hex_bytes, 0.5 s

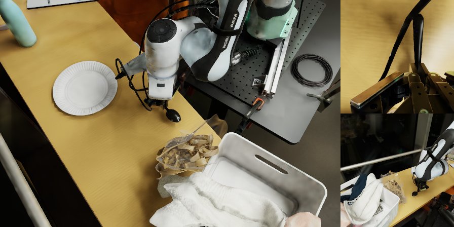R -25 872 484, -1 100 -1, 75 2 66, 9. Camera 919, 0 89 46, 100 0 0

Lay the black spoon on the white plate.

8027FF80A800800800FEB
